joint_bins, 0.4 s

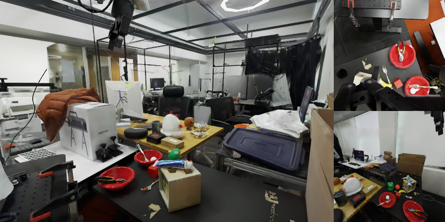R joints 3 -14 3 -112 6 81 4, 398 70 637, -30 7 -95, 0 100 7, 87. Camera 205 -571 519, 55 82 -19, 83 -56 -2

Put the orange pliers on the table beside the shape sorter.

130 128 131 107 127 149 131 255
